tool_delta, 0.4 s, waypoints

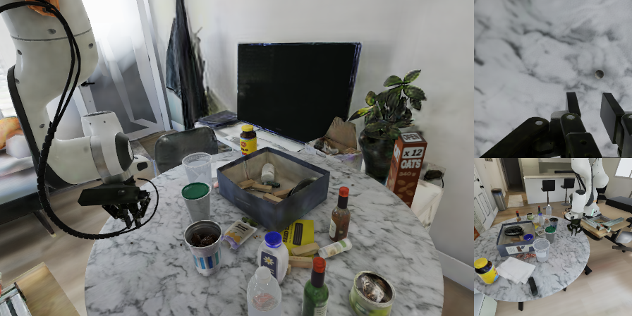R -351 498 578, -1 100 -1, -100 -1 0, 24. Camera 574, -3 46 89, 100 7 0

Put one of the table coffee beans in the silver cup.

R508527538500500500499
